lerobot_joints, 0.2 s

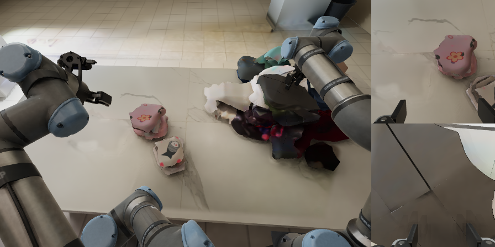R joints -85 -118 -65 -87 90 -26, 700 -422 259, 0 0 -100, 51 -86 0, 62. L joints -44 -53 -110 -85 70 42, 375 412 428, 49 1 -87, -1 -100 -2, 88. Camera -74 68 905, 62 4 -79, 6 -100 -1
{"right_j1.pos": -84.9, "right_j2.pos": -118.1, "right_j3.pos": -64.9, "right_j4.pos": -87.2, "right_j5.pos": 90.0, "right_j6.pos": -25.7, "right_grip.pos": 71, "left_j1.pos": -44.4, "left_j2.pos": -52.9, "left_j3.pos": -110.4, "left_j4.pos": -84.7, "left_j5.pos": 70.2, "left_j6.pos": 42.5, "left_grip.pos": 100}

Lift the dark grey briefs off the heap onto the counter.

{"right_j1.pos": -84.9, "right_j2.pos": -118.4, "right_j3.pos": -65.5, "right_j4.pos": -86.5, "right_j5.pos": 89.9, "right_j6.pos": -25.8, "right_grip.pos": 72, "left_j1.pos": -44.4, "left_j2.pos": -52.9, "left_j3.pos": -110.4, "left_j4.pos": -84.7, "left_j5.pos": 70.2, "left_j6.pos": 42.5, "left_grip.pos": 100}
